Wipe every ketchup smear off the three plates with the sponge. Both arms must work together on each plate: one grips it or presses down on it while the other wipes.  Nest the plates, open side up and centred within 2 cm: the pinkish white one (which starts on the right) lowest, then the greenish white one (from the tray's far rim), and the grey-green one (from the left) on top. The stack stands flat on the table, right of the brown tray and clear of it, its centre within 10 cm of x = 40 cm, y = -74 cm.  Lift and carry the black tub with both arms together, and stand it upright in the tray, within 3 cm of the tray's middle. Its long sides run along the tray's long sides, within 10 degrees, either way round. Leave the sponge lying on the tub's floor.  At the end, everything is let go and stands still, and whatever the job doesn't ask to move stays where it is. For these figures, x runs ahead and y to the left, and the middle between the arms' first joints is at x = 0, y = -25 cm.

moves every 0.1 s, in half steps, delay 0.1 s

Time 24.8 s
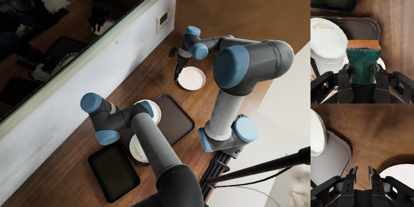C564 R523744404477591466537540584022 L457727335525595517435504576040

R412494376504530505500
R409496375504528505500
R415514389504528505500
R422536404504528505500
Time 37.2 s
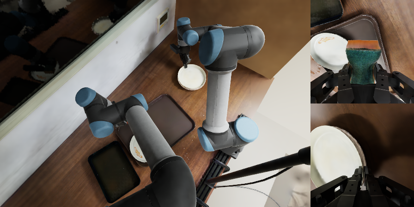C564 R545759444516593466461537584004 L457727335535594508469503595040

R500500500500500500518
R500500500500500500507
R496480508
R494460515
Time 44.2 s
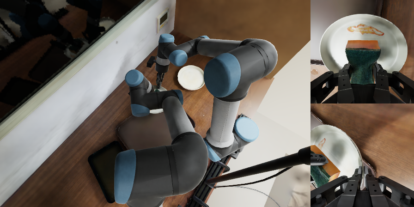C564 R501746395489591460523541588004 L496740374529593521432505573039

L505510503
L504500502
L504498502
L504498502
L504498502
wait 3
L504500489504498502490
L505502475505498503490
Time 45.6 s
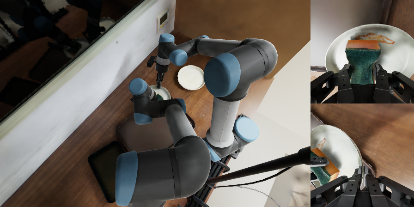C564 R501746395489591460523541588004 L497743368525594525431499573039

L485510504499500498490
L471506508492500494490
L459502528486500489490
L460502540485500484490
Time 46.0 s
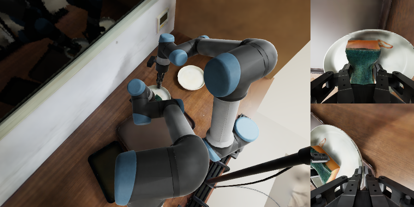C564 R501746395489591460523541588004 L494744370528593522432504573039

L473502546486500486490
L483502539487500487490
L495502507497500497490
L500504477505500506490
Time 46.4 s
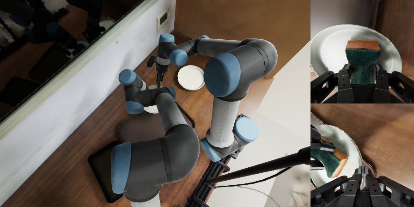C564 R501746395489591460523541588004 L491744377535592515432514572039

L516504453514500514490
L527500454517500517490
L536496465516500513490
L534496478512500511490
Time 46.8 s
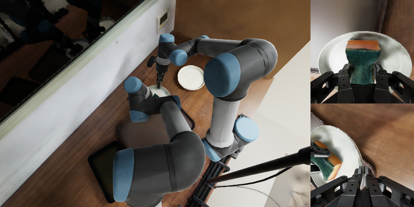C564 R501746395489591460523541588004 L495745369527593524432501573039

L506498498501500502490
L478500508493500495490
L460498530487498487490
L462500542485498484490
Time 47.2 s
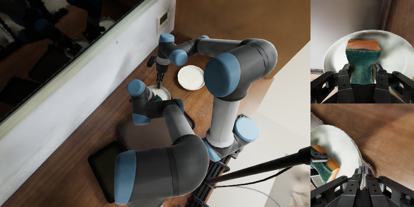C564 R501746395489591460523541588004 L494745370529593522432504573039

L473500546486500486490
L483500539487500487490
L494482521493500495490
L496466508
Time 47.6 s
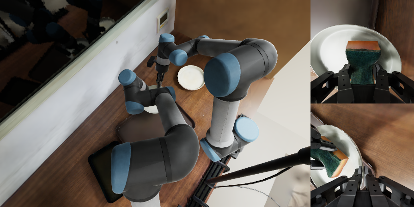C564 R501746395489591460523541588004 L491744377536592515432515572039

L516452492504500505490
L535446487509500508490
L541452484510500510490
L531460488509500508490
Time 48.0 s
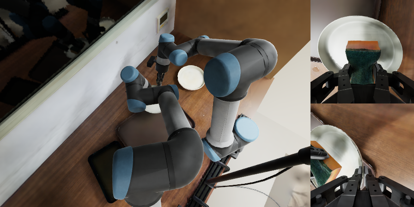C564 R501746395489591460523541588004 L495735375532593518432509573039

L516478495505500506490
L506488498
L500496500
L498496501
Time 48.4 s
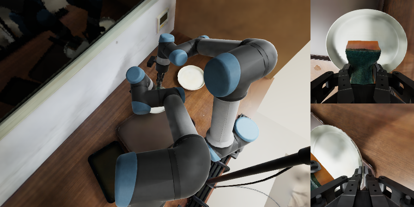C564 R501746395489591460523541588004 L498733374530593520432506573039

L498496501
L498496501
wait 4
R509500505500504500496 L495500491
R519500510500506500496 L490500482
R545500523500516500496 L476500458
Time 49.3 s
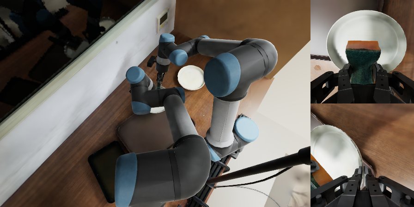C564 R502746396488591460525541588004 L497733373530593520432506573039

R565498532500522500496 L465500438
R595498547502532499496 L446500405
R609496555502536499496 L438500386
R622498561500542497496 L429500372498498501490
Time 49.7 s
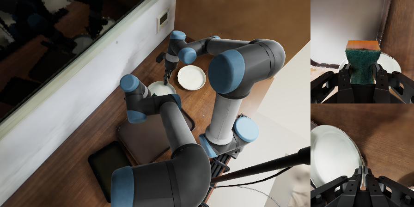C564 R517746404482591464539540583004 L489733358529593520432506573039

R623498562500542497496 L428500370
R625498561502542499496 L427500369
R626498563502542499496 L428502368
R625498561502542499496 L430502369
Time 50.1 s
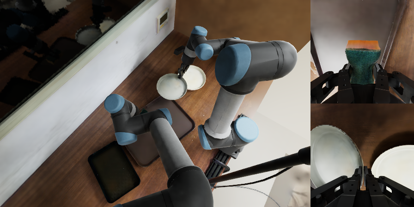C564 R539745416474592470560539570004 L476733334528594520431506572039

R625498561500542497496 L430502369
R623498560502542499496 L428502368498500501490
R625498561502542499496 L428502368
R608506554502538499496 L428502368498498501490
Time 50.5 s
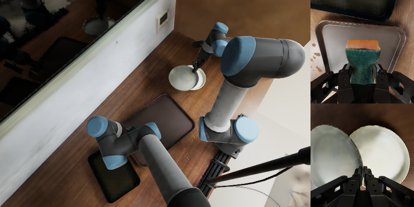C564 R562745427468592479577538552004 L462733311528594519431506572039

R593514548502532499496 L428504368
R556536527500520500496 L430508366497498500490
R530554514500510500496 L430512366
R506554501 L442544390
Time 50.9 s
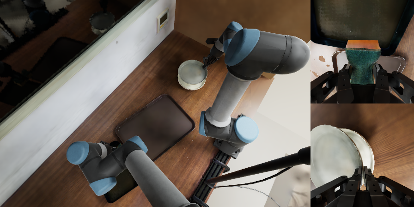C564 R574750434466593485584537540004 L449734287527594519430506571039

R503542497 L454576411498500501490
R502530496 L478608454
R501530494 L491616476
R499520496 L502598496
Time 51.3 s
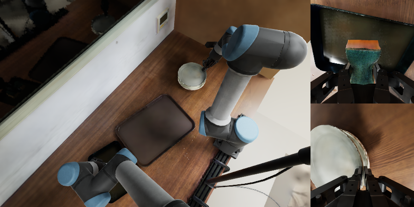C564 R574756435466593485584537540004 L443749276526595518430506571039

R501512494 L502576496
R499504496 L502552499497498500490
R499504496 L502548499
R499504496 L503530497
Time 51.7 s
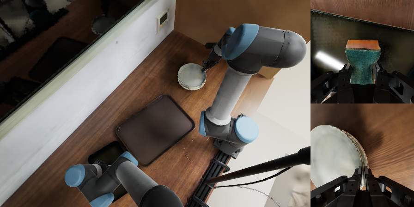C564 R574757434466593485584537540004 L443760276526595518430506571039

R499504496 L503516497
R499502496 L503506497
L502504499
L502504499
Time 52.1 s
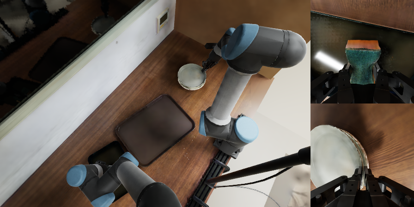C564 R574757434466593484584537540004 L443762276526595518430506571039

L502504499
hold
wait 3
R500500500500500500518 L500500500500500500533
R500500500500500500518 L500500500500500500533
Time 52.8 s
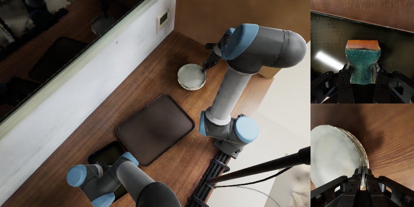C564 R574757434466593484584537540004 L443762276526595517430506571039

R501500502500500500518 L500500500500500500533
R501500502500500500507 L500500500500500500525
R508480504 L500500500500500500513
R515460509 L499500498
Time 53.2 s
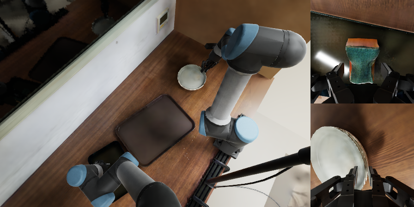C564 R574757434466593484584538540022 L443762276526595517430506571072

R509436495502494499500 L500478500
R496426483502490499500 L500458500
R460434445504480499500 L502418496501502502500
R434450419504472499500 L504396492
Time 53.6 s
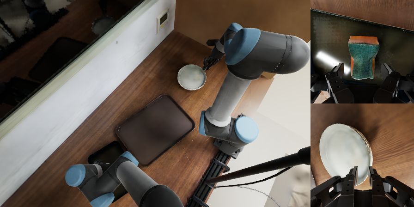C564 R574745430467593482582537544022 L444756276527595517430507571072

R408474397507466499500 L526414456504506512462
R404486395506468498500 L546450424507510518462
R399498392506468501500 L565488396509514524464
R402498392504468499500 L563496394509516524479
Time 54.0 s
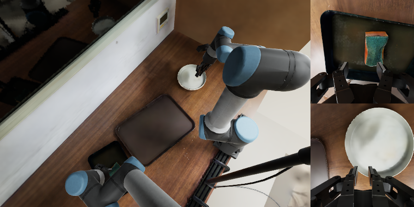C564 R557742411472594479571535561022 L451745264520596519434499575040

R402498392504466499500 L562512398510516525494
R400496390506468498500 L560516405509516524500
R399498392507468499500 L537532444508512519500
R399498392507468499500 L519540479504508515500
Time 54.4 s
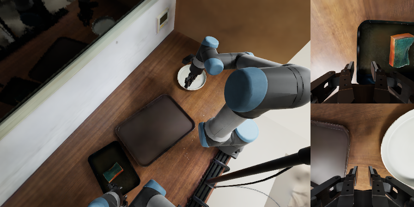C564 R539742391477594476557533575022 L462748247508597523443486581034

R399498394504468499500 L501530502503504507500
R397498396504468499500 L501512502
R394498398504468499500
R392498399506468501500
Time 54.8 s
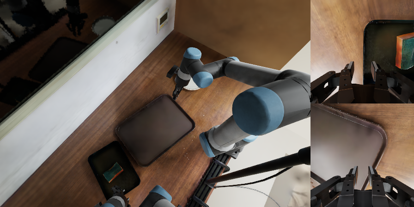C564 R520742371483595475541530586022 L462752248505597524445483581034

R389498402504468499512
R386500404504468499512
R380500409504466499511
R380500412506468501500
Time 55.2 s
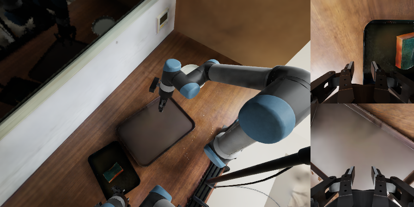C564 R500742354489596474523528593034 L462752248505597524445483581034

R378498416506468501500
R378498419504468499500
R373498420504466499500
R372498421504468499500
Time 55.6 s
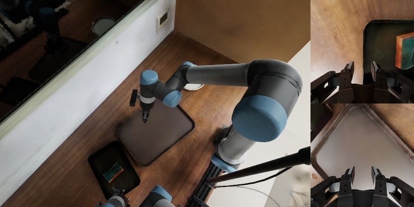C564 R478742338495597475503525597034 L462752248505597524445483581034

R373500423504468499500
R373500423504468499500
R373500423504468499500
R372500421504468499500
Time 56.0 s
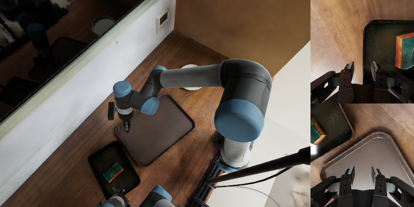C564 R455742324500597477484522596034 L462752248505597524445483581034

R372500421504468499500
R373500420504468499500
R374500422506468501500
R374502422504468499500
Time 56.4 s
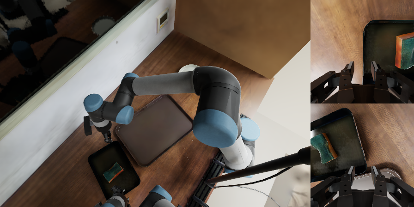C564 R432742310505598481466520592034 L462752248505597524445483581034

R389522428504466499500
R407542434504466499500
R450556458504472499500
R477554475503482500500
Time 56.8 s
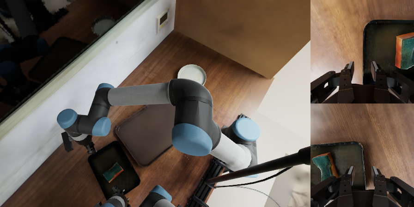C564 R415748298509598485448518583034 L462752248505597524445483581034

R498534491500492500500
R498514494
hold
hold
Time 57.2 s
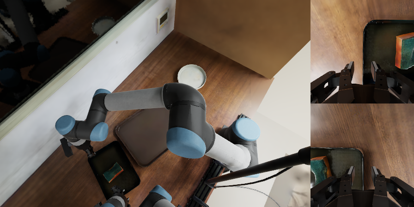C564 R415752298510598485445518582034 L462752248505597524445483581034

hold
R499512498 L501510502
R499524496 L501522504
R501532494 L502532509
R502534493 L503534507
R504536492 L505536506
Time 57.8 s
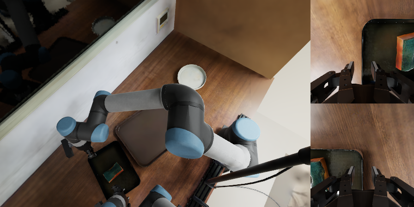C564 R415756297509598485445517582034 L462756249505597524445482581034

R504538492 L504536505
R504534492500498500500 L504534505
R503530495 L503530503
R503520495502498499481 L504520499497498500481
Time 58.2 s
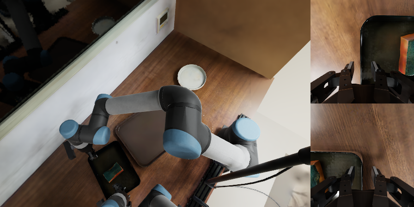C564 R415762296509599485444517581034 L462761251505597525445482581034

R503512497502500499481 L503512497497498500481
R503504497500500500478 L503504495499500498478
R502502499500500500493 L503502495499500498493
R500498500500500500492 L502500496500500500492
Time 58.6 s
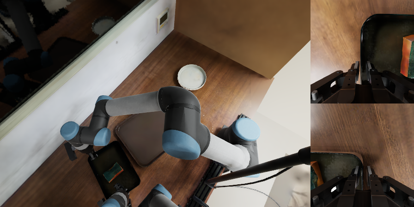C564 R416763296510599486444517581011 L462762251505597524444482581011

R498494501 L502498496
R500492500500500500492 L500494497500500500492
R500486500 L502492496
R497470500498500501493 L500478497499500498494
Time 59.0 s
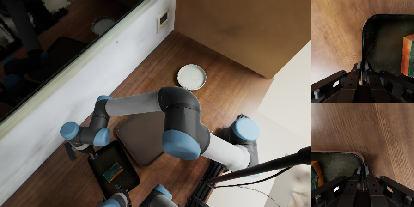C564 R416763296510598486444517581004 L463762251505597524444483581004

R497456500 L499462498
R498440501 L500446500
R501430504501502502500 L500440500500502500500
R517438525501510502496 L502448509501512502496
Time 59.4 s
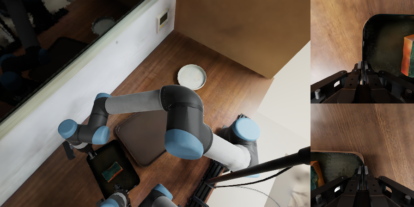C564 R416755296510598485444518581004 L463753251505597524444483581004

R533450548501520502496 L503458516501520502496
R561472574498532501496 L507480528500530500496
R573484587498538501496 L507490533500536500496
R588492599500542500496 L508500542500544500496
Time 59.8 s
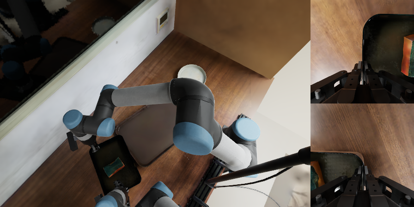C564 R426750307508598484459518589004 L464748255508597523458483589004

R592490598501544502496 L508500545500546500496
R598492598501546502496 L508500551499546498496
R601494596501546502496 L507500553499544498496
R602494590500544500496 L507500559500544500496
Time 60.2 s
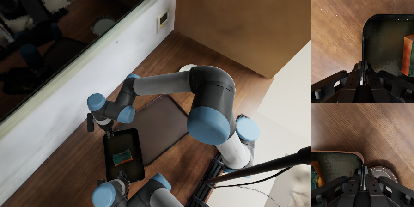C564 R443749325503598483485517597004 L465748264514597519485483597004

R605494588498544501496 L505502560500546500496
R607494583498546501496 L506502565500546500496
R607494581501546502496 L506502567499546498496
R607494575501546502496 L507502572499546498496
